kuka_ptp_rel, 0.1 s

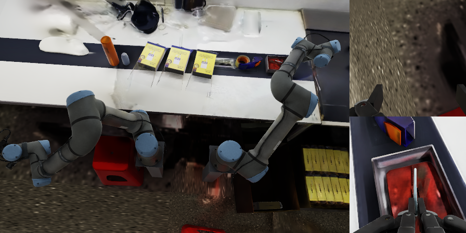R joints -123 -149 -43 -92 126 -113, 682 -627 71, 15 60 -79, 97 -26 -1, 5. L joints 24 -118 -100 -28 74 39, -99 943 111, 9 46 -88, 95 -31 -7, 88. Camera -328 45 1475, 37 3 -93, 8 -100 0

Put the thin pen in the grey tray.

R: PTP_REL {A1 0.00, A2 -0.08, A3 -0.09, A4 0.16, A5 0.00, A6 -0.01}
R: GRIP(0.0)
